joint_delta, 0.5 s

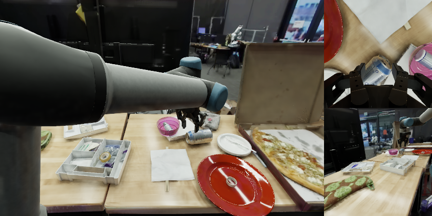R joints -207 -74 90 -113 -92 -191, 610 -171 115, 8 -9 -99, 28 96 -6, 50. Camera 15 -242 518, 83 29 -47, 34 -94 3

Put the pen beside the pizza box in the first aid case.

R384609385479487144499
